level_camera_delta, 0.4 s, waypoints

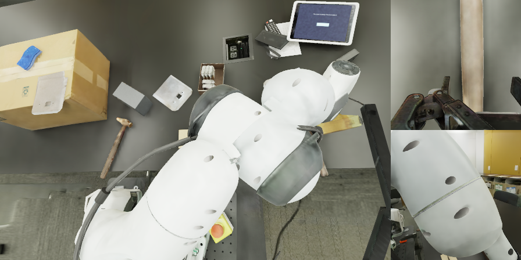R 288 908 244, -4 97 -23, -98 -9 -19, 77. Camera 954, -19 94 28, 98 20 0

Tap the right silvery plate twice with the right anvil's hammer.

R503520510505498502499
